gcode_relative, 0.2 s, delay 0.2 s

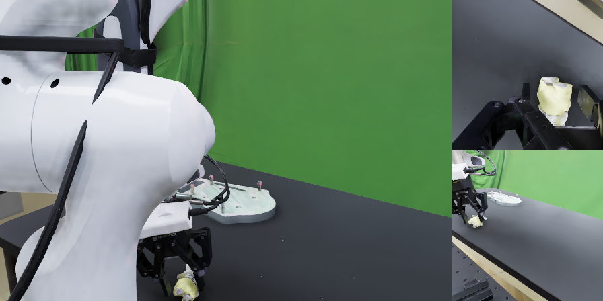R 260 126 28, 15 -22 -96, -54 80 -27, 56. Camera -213 -379 488, 72 62 -30, 65 -76 0

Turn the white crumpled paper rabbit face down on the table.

G91 G1 X0.0 Y0.0 Z0.0 A0.0 B0.0 C0.0 S56.3
